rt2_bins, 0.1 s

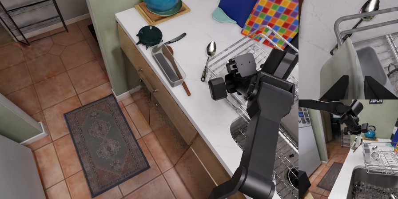R 414 332 482, 38 67 -64, 92 -30 24, 10. Camera -9 150 982, 25 42 -87, 87 -50 1

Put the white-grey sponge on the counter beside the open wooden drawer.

0 124 125 127 129 132 125 233
